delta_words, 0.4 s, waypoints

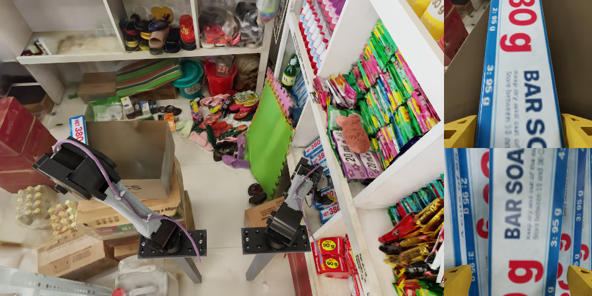R 508 1160 486, 99 11 -12, -11 -4 -99, 72. L -525 861 477, -26 64 73, 94 -1 34, 57. Camera 870, -1 85 53, 100 1 0

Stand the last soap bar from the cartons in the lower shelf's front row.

R left 88 up 41 away 1 tipaway 2 ccw 5 tipleft 5 open 3 L right 23 up 81 near 1 tipnear 4 cw 1 tipright 2 close 41
